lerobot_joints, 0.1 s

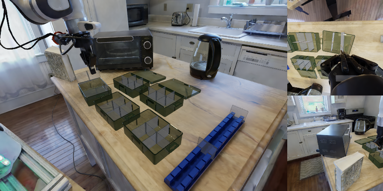R joints -57 -12 59 -149 5 142 16, 432 -16 111, 0 -14 -99, 30 94 -13, 2. Camera 9 -560 384, 71 45 -54, 52 -85 -4
{"j1.pos": -56.8, "j2.pos": -12.5, "j3.pos": 59.2, "j4.pos": -149.1, "j5.pos": 5.1, "j6.pos": 141.6, "j7.pos": 16.2, "grip.pos": 2}

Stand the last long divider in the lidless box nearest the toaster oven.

{"j1.pos": -54.8, "j2.pos": -11.7, "j3.pos": 55.2, "j4.pos": -150.0, "j5.pos": 12.3, "j6.pos": 143.9, "j7.pos": 12.1, "grip.pos": 0}
